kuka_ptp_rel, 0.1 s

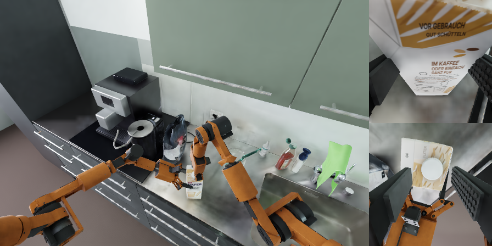R joints 141 -106 -113 -68 2 107 106, 497 -42 419, 25 1 -97, -95 -21 -25, 48. L joints -119 -90 138 -55 -77 49 77, 519 -26 310, 2 -82 -57, -100 -3 0, 65. Torso joints 240. Base. Camera 55 0 1098, 75 1 -66, 1 -100 0

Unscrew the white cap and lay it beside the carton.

R: PTP_REL {A1 0.09, A2 0.79, A3 -1.89, A4 0.69, A5 2.22, A6 -0.68, A7 1.74}
R: GRIP(48.7)
L: GRIP(24.2)
